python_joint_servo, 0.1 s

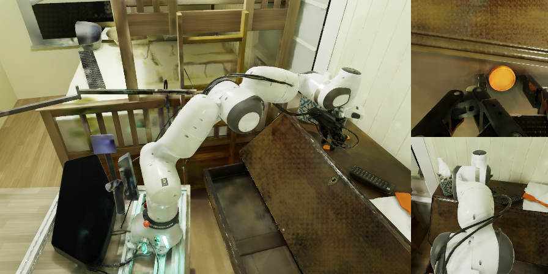R joints 17 34 4 -73 -3 111 4, 693 253 273, 3 1 -100, -32 95 0, 48. Camera 129 -658 1015, 3 80 -60, 100 -4 0
arm.servo_j([0.300, 0.602, 0.073, -1.271, -0.059, 1.931, 0.076])
arm.gripper.move(0.048)

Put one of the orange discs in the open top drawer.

arm.servo_j([0.294, 0.549, 0.072, -1.381, -0.061, 2.015, 0.076])
